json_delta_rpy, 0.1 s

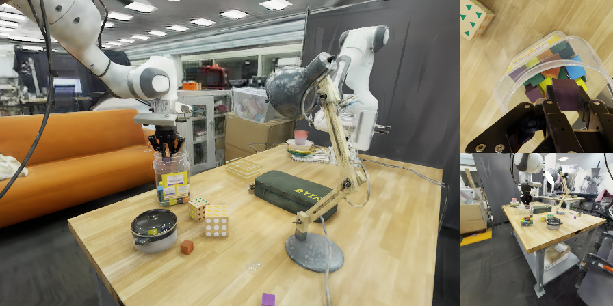R 722 103 171, 0 2 -100, -31 95 2, 25. Camera 143 -477 440, 84 46 -29, 49 -87 1

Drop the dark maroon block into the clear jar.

{"arm": {"grip": 0.43}}
